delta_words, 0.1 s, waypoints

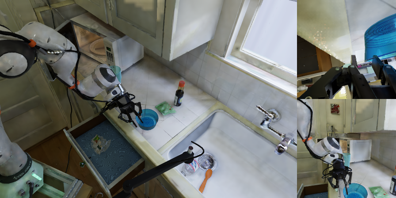R -45 771 580, 57 54 -62, 80 -22 56, 32. Camera 827, 1 72 70, 100 -1 0

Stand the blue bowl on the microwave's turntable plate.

R right 5 down 6 ccw 1
